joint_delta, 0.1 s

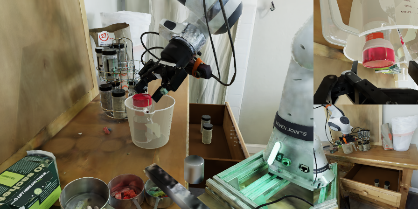R joints 22 -29 19 -167 89 136 -121, 247 331 137, -3 75 -66, -100 -3 1, 80. Camera -244 639 348, 76 -53 -38, -58 -82 0

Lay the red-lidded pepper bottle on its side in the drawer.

R501528512516510521490499
